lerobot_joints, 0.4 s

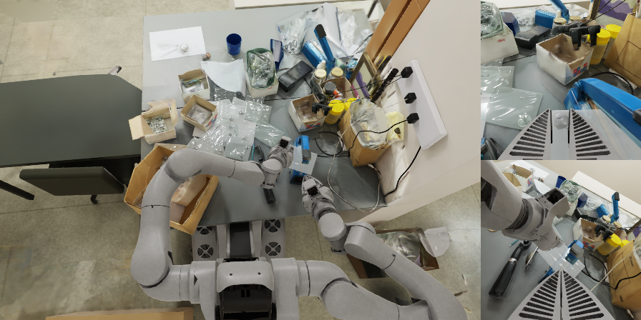R joints -154 -63 74 -168 107 -56 -50, 359 -260 253, 75 3 -66, 34 -87 35, 0. L joints -5 2 121 -93 -128 -10 50, 565 -228 107, 63 -37 -68, -45 -89 6, 27. Camera -12 19 1357, 38 -2 -92, -3 -100 1
{"right_j1.pos": -154.0, "right_j2.pos": -63.3, "right_j3.pos": 74.1, "right_j4.pos": -168.4, "right_j5.pos": 106.8, "right_j6.pos": -55.9, "right_j7.pos": -49.8, "right_grip.pos": 0, "left_j1.pos": -5.3, "left_j2.pos": 1.7, "left_j3.pos": 120.9, "left_j4.pos": -93.5, "left_j5.pos": -127.9, "left_j6.pos": -9.8, "left_j7.pos": 49.7, "left_grip.pos": 23}

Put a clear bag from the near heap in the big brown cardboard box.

{"right_j1.pos": -154.0, "right_j2.pos": -63.3, "right_j3.pos": 74.1, "right_j4.pos": -168.4, "right_j5.pos": 106.8, "right_j6.pos": -55.9, "right_j7.pos": -49.8, "right_grip.pos": 0, "left_j1.pos": -4.6, "left_j2.pos": 1.3, "left_j3.pos": 121.5, "left_j4.pos": -92.4, "left_j5.pos": -127.6, "left_j6.pos": -10.1, "left_j7.pos": 49.1, "left_grip.pos": 0}
